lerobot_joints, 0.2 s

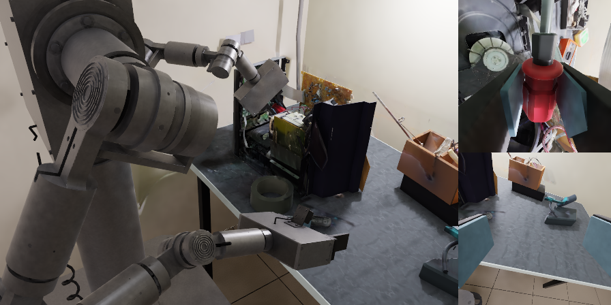R joints 59 -86 72 118 -47 -26 -152, 310 -406 212, 93 0 -38, 10 -96 26, 82. L joints -128 -110 146 -55 9 70 -147, 603 104 174, 60 -4 -80, 80 -5 60, 26. Camera -144 -791 768, 45 71 -55, 84 -53 0
{"right_j1.pos": 58.5, "right_j2.pos": -86.2, "right_j3.pos": 71.7, "right_j4.pos": 118.4, "right_j5.pos": -46.8, "right_j6.pos": -26.3, "right_j7.pos": -152.2, "right_grip.pos": 100, "left_j1.pos": -127.8, "left_j2.pos": -110.0, "left_j3.pos": 145.7, "left_j4.pos": -54.7, "left_j5.pos": 9.2, "left_j6.pos": 70.0, "left_j7.pos": -147.0, "left_grip.pos": 31}

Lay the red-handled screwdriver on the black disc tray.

{"right_j1.pos": 58.5, "right_j2.pos": -86.2, "right_j3.pos": 71.7, "right_j4.pos": 118.4, "right_j5.pos": -46.8, "right_j6.pos": -26.3, "right_j7.pos": -152.2, "right_grip.pos": 100, "left_j1.pos": -126.7, "left_j2.pos": -109.8, "left_j3.pos": 146.1, "left_j4.pos": -53.4, "left_j5.pos": 10.1, "left_j6.pos": 68.1, "left_j7.pos": -147.8, "left_grip.pos": 18}
